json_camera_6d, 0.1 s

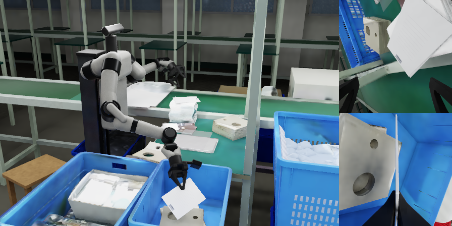R 53 310 1478, 22 86 -45, 20 -50 -85, 2. L 74 -202 2243, 49 80 -33, -42 56 72, 89. Camera 812, 0 -94 -34
{"right": {"position": [0.053, 0.310, 1.478], "rotation": [0.954, -0.099, 0.284, 0.200, -0.496, -0.845], "gripper": 0.002}, "left": {"position": [0.074, -0.202, 2.243], "rotation": [-0.763, 0.212, -0.611, -0.421, 0.556, 0.717], "gripper": 0.089}}

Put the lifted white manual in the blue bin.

{"right": {"position": [0.053, 0.333, 1.486], "rotation": [0.956, -0.104, 0.273, 0.193, -0.477, -0.858], "gripper": 0.000}, "left": {"position": [0.074, -0.203, 2.242], "rotation": [-0.766, 0.208, -0.609, -0.419, 0.557, 0.717], "gripper": 0.090}}
